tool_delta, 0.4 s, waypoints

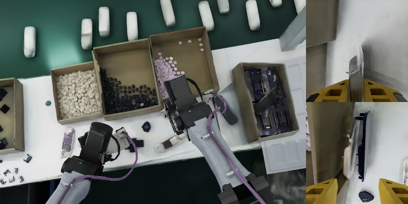R 66 1040 224, -12 96 26, 37 29 -88, 42. L -165 1083 151, -5 87 48, 35 47 -81, 9. Camera 1107, 0 97 24, 100 0 0

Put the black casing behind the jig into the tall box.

R500500496501500500499 L501497499502500500491
